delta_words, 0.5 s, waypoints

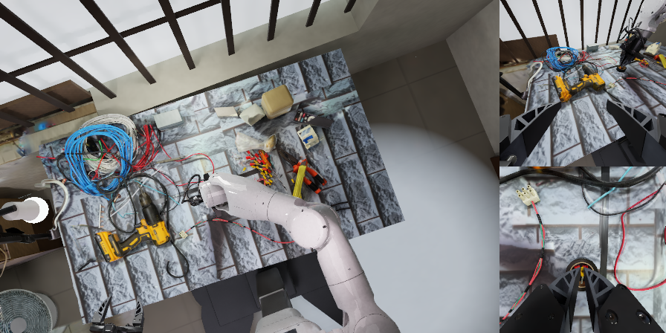R -132 1430 15, -20 98 -7, -32 0 95, 5. L -385 1276 -305, 1 61 80, 100 2 -3, 90. Camera 1464, 0 100 8, 100 0 0

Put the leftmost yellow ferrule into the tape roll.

R right 1 down 9 near 1 tipright 1 open 15
